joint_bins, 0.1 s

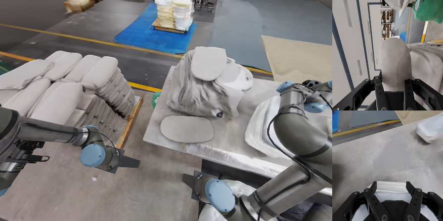R joints -119 -138 -53 -54 94 -8, 740 -883 186, 42 -15 -90, -35 -94 -1, 87. L joints 51 -103 -117 -141 42 271, 42 744 241, 99 13 0, 0 0 -100, 51. Camera 37 -77 848, 49 13 -86, 25 -97 0

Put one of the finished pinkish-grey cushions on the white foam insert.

128 132 121 131 128 128 253 128 128 128 128 128 128 31
